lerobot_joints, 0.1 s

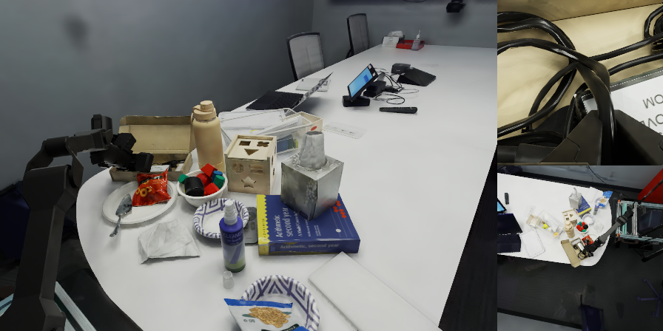R joints 52 154 132 -29 19 21, 450 475 48, 63 26 -73, 40 -92 1, 3. Camera 67 -349 538, 65 55 -53, 62 -78 -4
{"j1.pos": 51.5, "j2.pos": 153.5, "j3.pos": 131.8, "j4.pos": -29.2, "j5.pos": 19.3, "j6.pos": 21.0, "grip.pos": 4}

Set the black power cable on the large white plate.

{"j1.pos": 51.5, "j2.pos": 153.1, "j3.pos": 132.3, "j4.pos": -30.0, "j5.pos": 19.2, "j6.pos": 20.9, "grip.pos": 0}
